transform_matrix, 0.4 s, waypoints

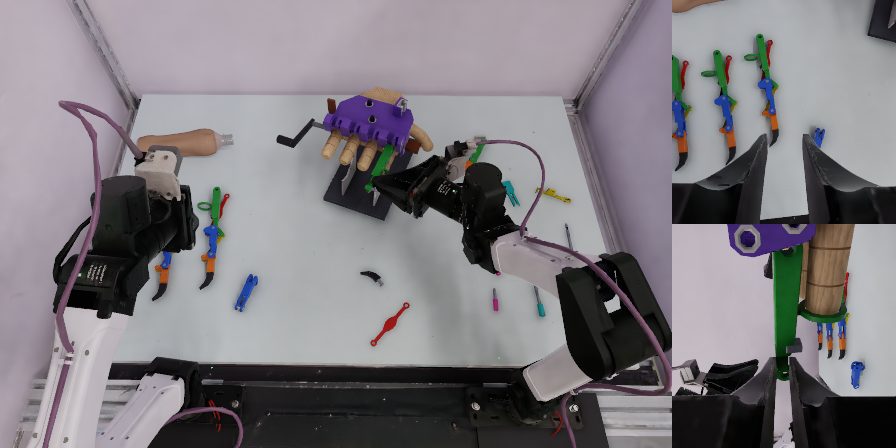R 353 -46 217, 62 78 -11, -3 -11 -99, 9. L 242 284 266, 83 -9 -55, -10 -99 1, 26. Camera -174 18 958, 51 2 -86, 2 -100 -1
right matrix: 0.785 -0.033 0.618 0.353 -0.618 -0.115 0.778 -0.046 0.045 -0.993 -0.111 0.217; gripper: 0.009
left matrix: 0.547 -0.103 0.831 0.242 -0.049 -0.995 -0.091 0.284 0.836 0.009 -0.549 0.266; gripper: 0.026

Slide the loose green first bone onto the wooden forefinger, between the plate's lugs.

right matrix: 0.788 -0.031 0.614 0.360 -0.613 -0.116 0.781 -0.049 0.047 -0.993 -0.110 0.216; gripper: 0.000
left matrix: 0.547 -0.104 0.831 0.242 -0.049 -0.995 -0.092 0.284 0.836 0.009 -0.549 0.266
